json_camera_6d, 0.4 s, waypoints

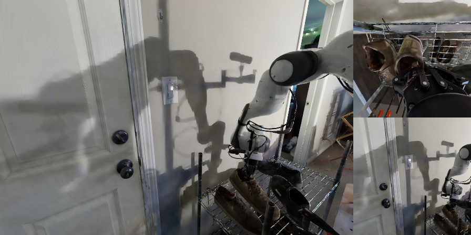R 433 381 841, -6 98 18, 87 -3 49, 9. Camera 476, -4 -96 -27
{"arm": {"position": [0.433, 0.381, 0.841], "rotation": [-0.489, -0.190, 0.852, 0.870, -0.034, 0.492], "gripper": 0.009}}

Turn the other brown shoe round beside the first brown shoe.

{"arm": {"position": [0.434, 0.416, 0.854], "rotation": [-0.493, -0.207, 0.845, 0.867, -0.030, 0.498], "gripper": 0.000}}
